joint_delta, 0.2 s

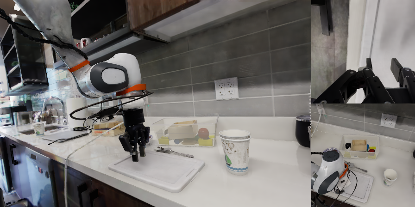R joints -8 -10 -11 -157 -6 148 72, 382 -117 67, 0 -1 -100, 100 8 0, 35. Camera 11 -502 268, 79 61 -5, 61 -79 -11

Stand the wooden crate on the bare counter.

R535535496583524448383501
